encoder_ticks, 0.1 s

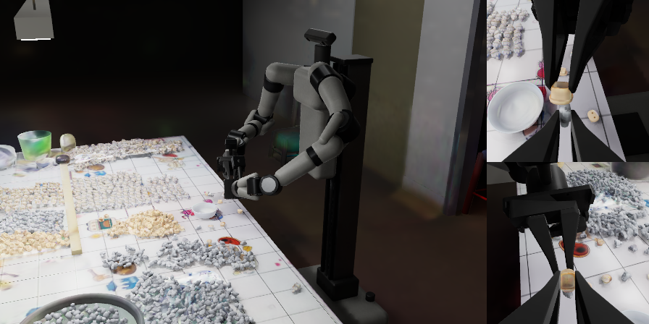R joints -5 38 -43 -127 15 20 -25, 378 114 148, 26 92 -30, 96 -27 0, 12. L joints -33 63 -58 -90 34 -30 -60, 381 141 118, -5 -90 -43, -99 9 -7, 9. Camera 887 1715 825, -31 -89 -34, -95 33 0
1993,2484,1560,606,2223,2280,1768,12,1668,2764,1392,1027,2429,1705,1370,9

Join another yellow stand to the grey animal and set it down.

1991,2486,1558,605,2228,2293,1770,0,1666,2766,1393,1024,2431,1700,1374,0
